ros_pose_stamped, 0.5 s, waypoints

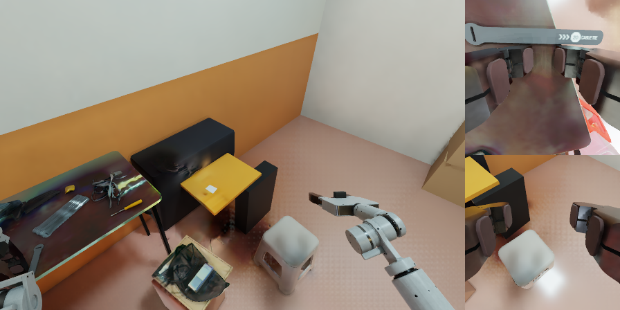R 734 -429 -26, 76 -1 -65, 0 -100 1, 101. L 357 693 10, 0 0 -100, -93 -36 0, 44. Base. Camera 57 1 779, 77 0 -64, 0 -100 0
right_pose: {position: {x: 0.7338, y: -0.4289, z: -0.0257}, orientation: {x: 0.907, y: 0.002, z: 0.420, w: 0.004}}
right_gripper: {position: 0.1010}
left_pose: {position: {x: 0.3572, y: 0.6930, z: 0.0104}, orientation: {x: -0.823, y: 0.568, z: 0.002, w: 0.001}}
left_gripper: {position: 0.0443}
base: {forward: 0.0000, left: 0.0000, turn_left: 0.000}

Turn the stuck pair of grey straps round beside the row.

right_pose: {position: {x: 0.7338, y: -0.4284, z: -0.0257}, orientation: {x: 0.907, y: 0.002, z: 0.420, w: 0.004}}
left_pose: {position: {x: 0.3572, y: 0.6930, z: 0.0103}, orientation: {x: -0.823, y: 0.568, z: 0.002, w: 0.001}}
left_gripper: {position: 0.0459}
base: {forward: 0.0000, left: 0.0000, turn_left: -0.001}
